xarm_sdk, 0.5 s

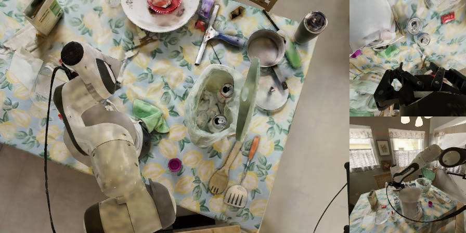R 735 109 219, 8 -18 -98, 92 39 1, 88. Camera 367 -67 1544, 14 -2 -99, -10 -99 1
arm.set_servo_cartesian([734.5, 108.6, 218.8, 179.5, 11.2, 112.7])
arm.set_gripper_position(850)

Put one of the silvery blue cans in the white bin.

arm.set_servo_cartesian([757.5, 175.4, 156.7, 180.3, 7.2, 117.5])
